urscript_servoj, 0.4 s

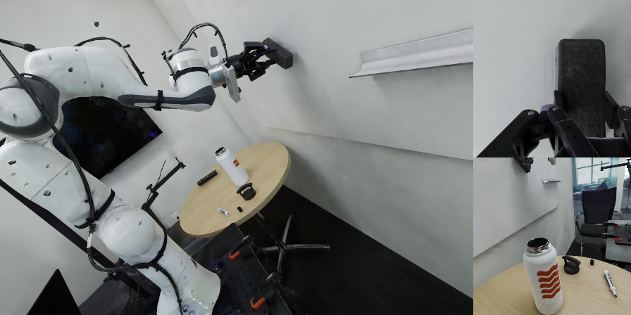R joints 24 -7 -8 -125 -102 148 61, 663 125 508, 92 -27 -29, -6 63 -78, 43. Camera 261 -606 593, 13 92 -36, 77 -32 -55
servoj([0.4271, -0.1251, -0.1383, -2.1793, -1.7889, 2.5770, 1.0574])
rq_move(129)

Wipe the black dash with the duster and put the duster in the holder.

servoj([0.3485, -0.2146, -0.2370, -2.2558, -1.6316, 2.7474, 0.6846])
rq_move(246)
